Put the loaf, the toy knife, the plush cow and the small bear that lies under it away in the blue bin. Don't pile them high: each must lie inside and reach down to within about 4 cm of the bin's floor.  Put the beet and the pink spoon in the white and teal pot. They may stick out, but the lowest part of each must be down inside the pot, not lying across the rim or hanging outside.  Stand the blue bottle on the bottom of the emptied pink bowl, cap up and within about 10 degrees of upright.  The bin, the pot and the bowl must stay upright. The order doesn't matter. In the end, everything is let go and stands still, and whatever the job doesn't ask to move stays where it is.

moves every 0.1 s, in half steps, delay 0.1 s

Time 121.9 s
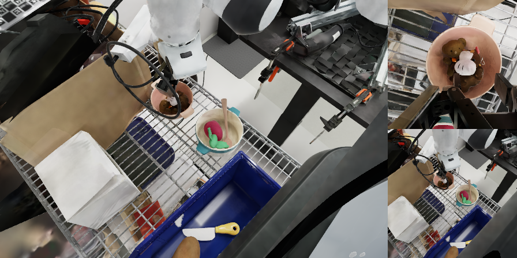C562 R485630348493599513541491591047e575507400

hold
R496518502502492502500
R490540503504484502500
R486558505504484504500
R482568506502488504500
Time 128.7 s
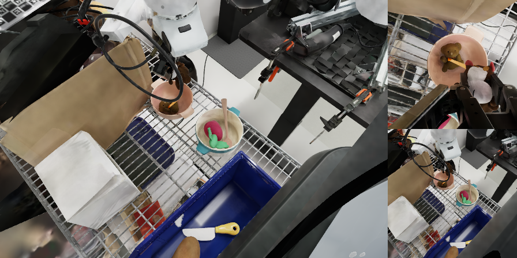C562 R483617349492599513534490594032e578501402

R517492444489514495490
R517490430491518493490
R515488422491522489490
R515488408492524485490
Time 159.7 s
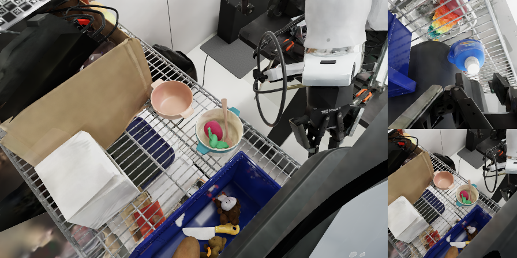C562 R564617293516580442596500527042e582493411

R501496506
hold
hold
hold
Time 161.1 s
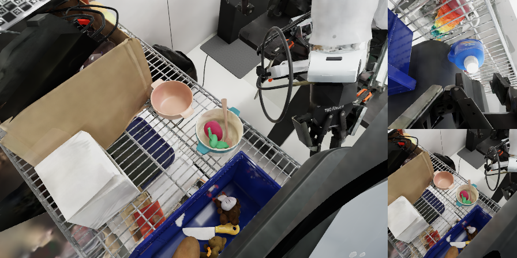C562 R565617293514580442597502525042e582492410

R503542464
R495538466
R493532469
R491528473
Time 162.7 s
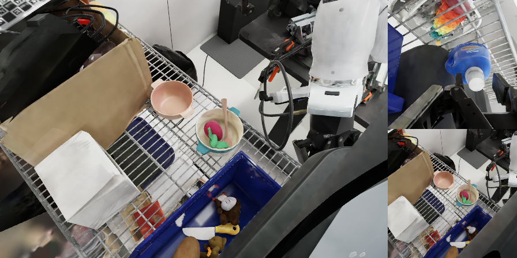C562 R567627285513580442597502524042e579500400

hold
hold
hold
hold
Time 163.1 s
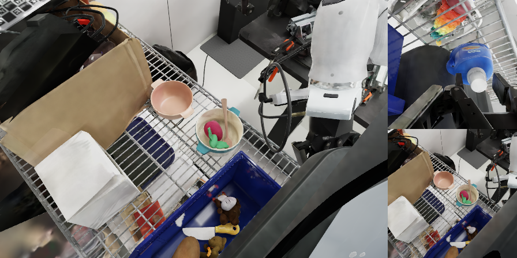C562 R567628285513580442597501523042e579501399

hold
R502498502500500500460
R502498502500500500460
R502498502500500500462
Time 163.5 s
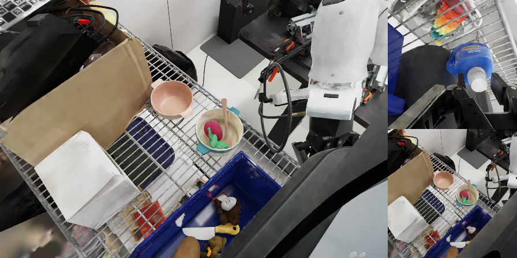C562 R567628285513580442597501524033e579501399

R502498502500500500472
R502498502500500500480
R502498502500500500480
R502498502500500500480
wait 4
R499478514
R499458528
R492436545
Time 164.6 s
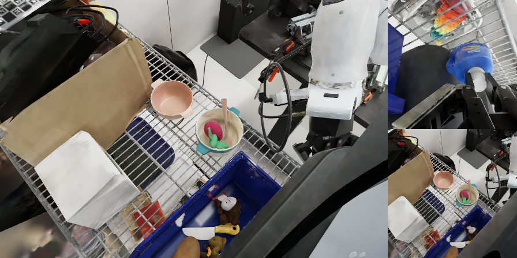C562 R567627285513580442597501523020e579500401

R486422560
R475408577
R470400589
R479424572506496499490
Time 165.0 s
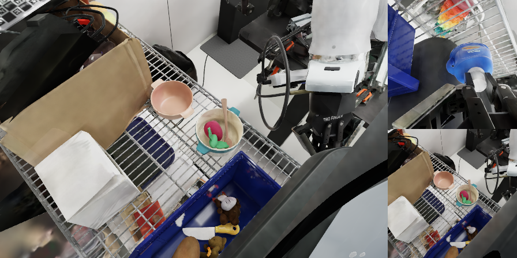C562 R563616290512579440598502522020e581494409

R493456553506496499490
R507482529506496499490
R515496513504496500490
R515496505
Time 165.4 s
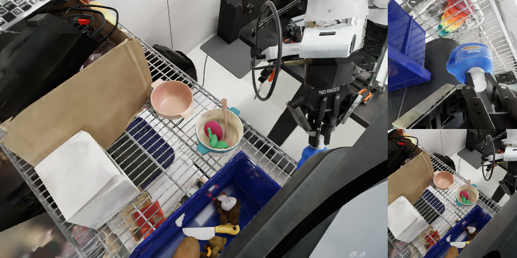C562 R560609298512579440598502522020e585488417

R509494505
R502494504
R500494504
R498496504
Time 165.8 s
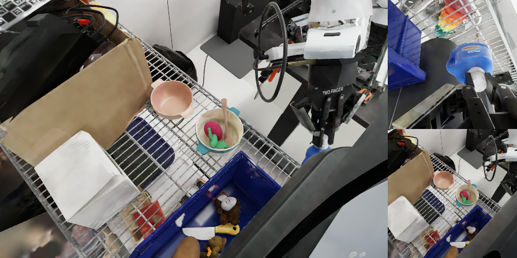C562 R561609298513580441597502523020e586487416

R498498502
hold
hold
hold
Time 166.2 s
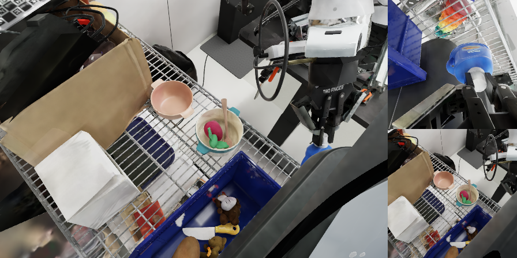C562 R561609298513580442597502524020e587487416

hold
hold
hold
R477492514508498501490
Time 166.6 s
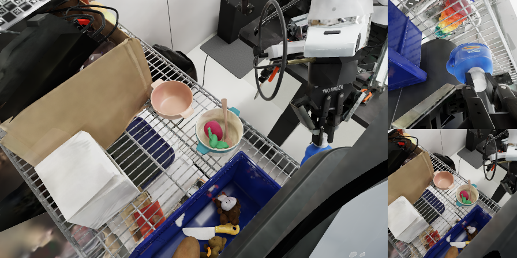C562 R561609298513580442597501523020e587486416

R453484529516498502490
R426480543523500506490
R406476551527500507490
R403478554529500509490
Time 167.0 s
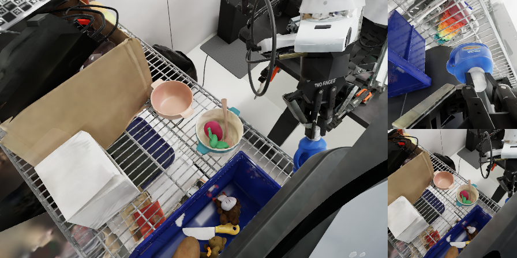C562 R554607304513584448597499524020e591483415

R407482553529500509490
R411488553529500509490
R413492553529498509490
R435496534521498508490
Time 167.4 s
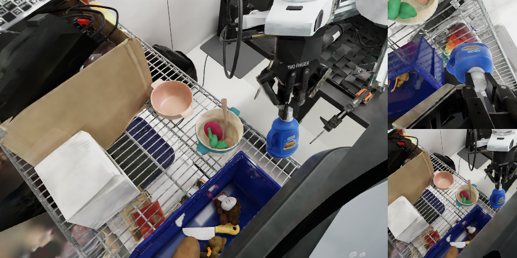C562 R543605313511590458597499523020e595479413

R433498535521498506490
R429502537525498506490
R418504546529498507490
R433504533523500506490
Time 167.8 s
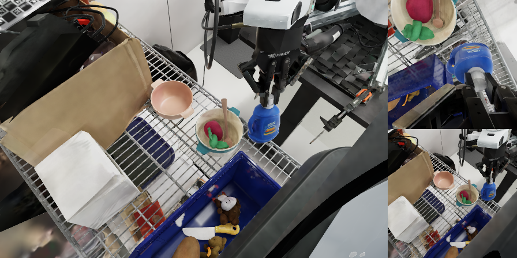C562 R535604320509595469597499524020e597478411

R428506529521500506490
R423508532521498506490
R411512537523498506490
R428514525518498504490
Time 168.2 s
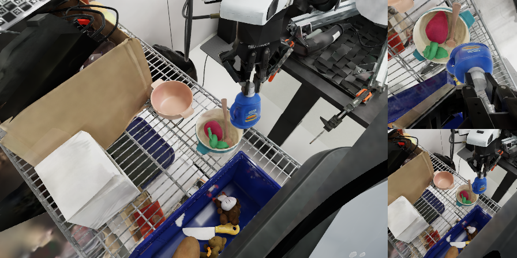C562 R525603326506597479597499523020e596479409

R422522520514498503490
R415530518514498501490
R402534523514498503490
R419534514510498501490
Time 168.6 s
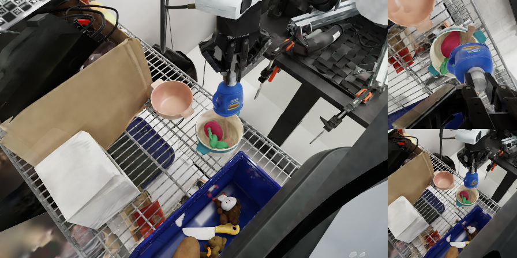C562 R516602332505599486597499523020e594481408

R415536512510498501490
R411538515512498501490
R397538518514498503490
R417538510512498503490
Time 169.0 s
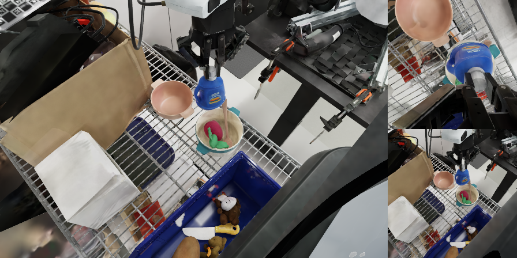C562 R505602336504599490597498523020e589485407

R413544510512498503490
R409550513512496503490
R397554518514496503490
R407574515514496503490
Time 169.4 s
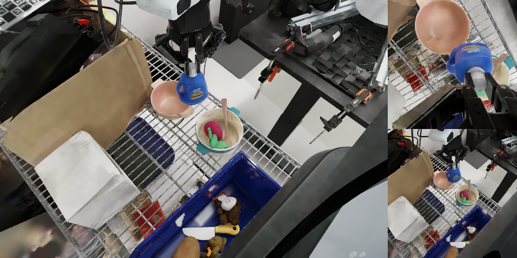C562 R495603339503600495598498522020e584491405

R421590510514496503490
R438598504514494503490
R454586498512494503490
R466578497510494503490
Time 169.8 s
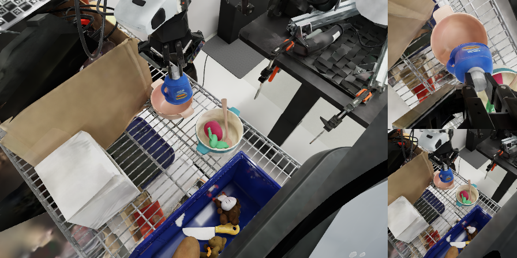C562 R486612342503600500598497522020e578500403

R474568497510494503490
R478562500510496503490
R482556500508496503490
R482554500508496503490
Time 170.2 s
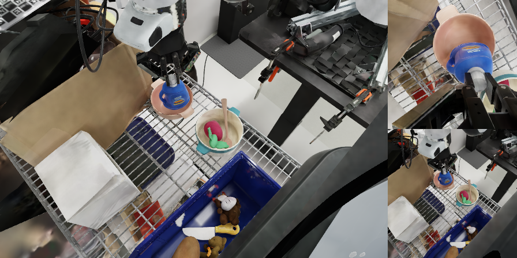C562 R485616341503600501597497522020e576504401

R482554500506496503490
R482554500506498503490
R482556500506498503490
R482556500506498503490
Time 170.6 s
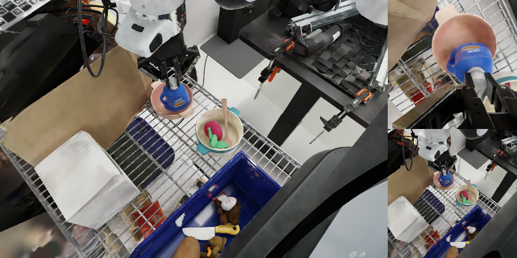C562 R485619341504600502597496522020e575506400

R482550500507496505490
R482546498507496505490
R482540498505496506490
R480538498505498506490
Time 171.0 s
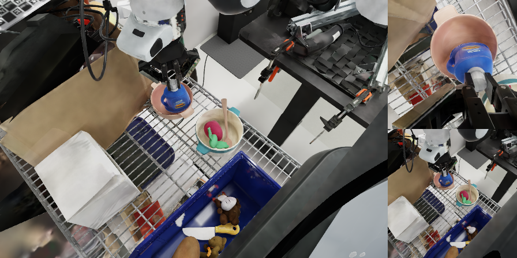C562 R485621342504600502597495523020e575507400

R480536498505498506490
R482538498505498506490
R483534496505498506490
R489526495
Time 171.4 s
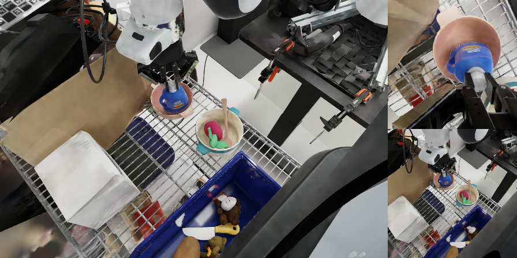C562 R484623342503600503597496523020e574509399

R494512497
R496502500
R498504504
R500502504
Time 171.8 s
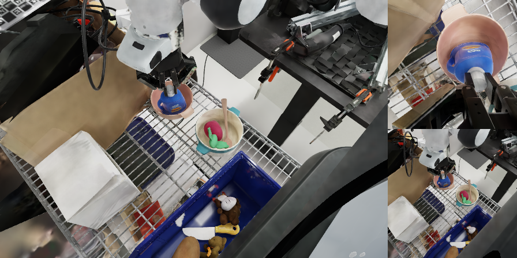C562 R483625341501600504597498524020e574511398

R502502504
R502502504
R502502504
R502502504
R502502504
R502502504
R502502504
R502502504500500498530
R502502504500500498530
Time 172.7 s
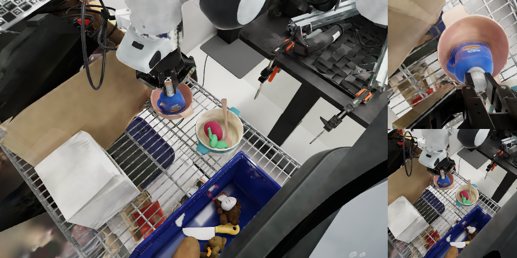C562 R482625341501600504597498524020e574511398

R502502502500500498529
R502498500498500500520
R501490494498498500510
R501486492
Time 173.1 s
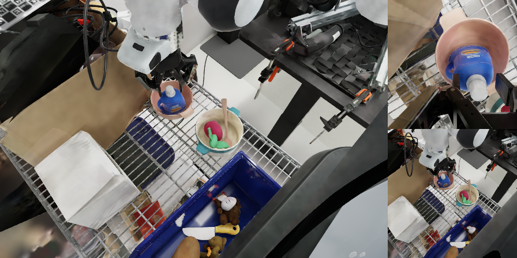C562 R482627342502600505597497523049e573512398

R503486494
R501486494
R502488498
R502492500
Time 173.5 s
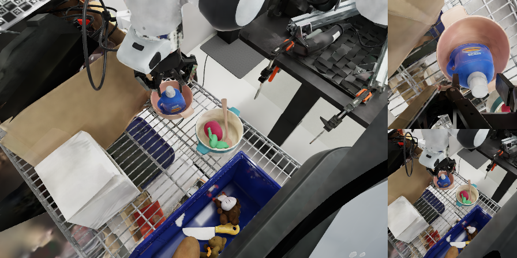C562 R482626341502600504597498523050e573512398

R504496502
R504500504
R506472501
R506442501
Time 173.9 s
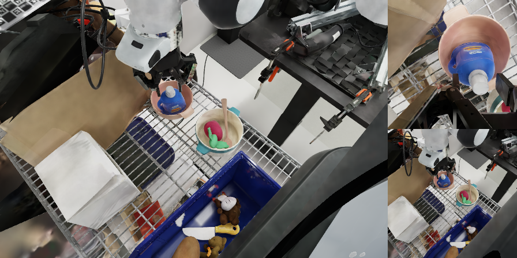C562 R482625341501600504597498524050e574511398

R517408512
R530384523
R559380545
R585384564
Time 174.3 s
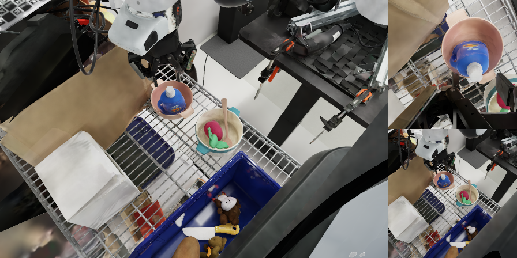C562 R482613342500600504597499524050e577505400

R578424557
R563458544
R544488524
R529504509
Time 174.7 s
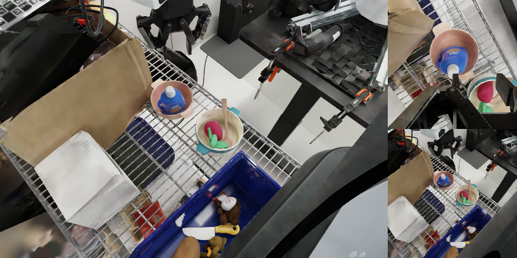C562 R489600349501600505597498524050e584492405

R518508500
R510506497
R504502498
hold
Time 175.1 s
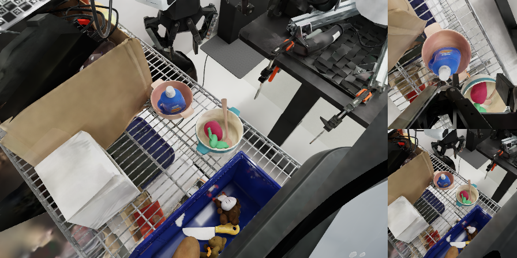C562 R492602349502600505597497524050e585490405

R498496500
R498496500
hold
hold
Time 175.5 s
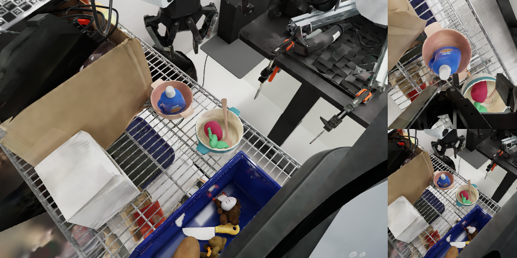C562 R492601349502600504597497524050e585490406

hold
hold
hold
hold
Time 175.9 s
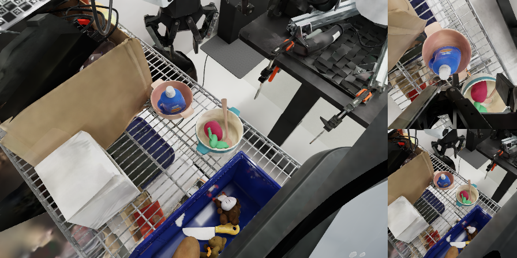C562 R492601349502600504597497524050e585490406

hold
hold
hold
hold
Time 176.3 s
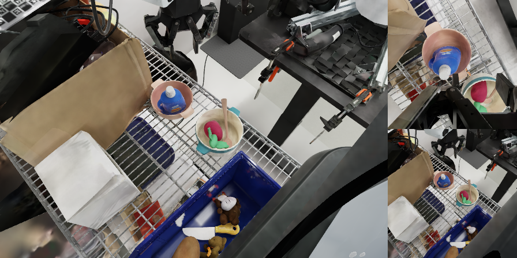C562 R492601349502600504597497524050e585490406

hold
hold
hold
hold
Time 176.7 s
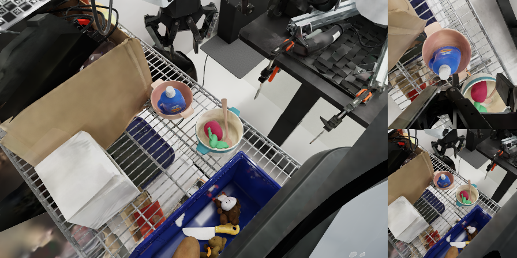C562 R492601349502600504597497524050e585490406

done
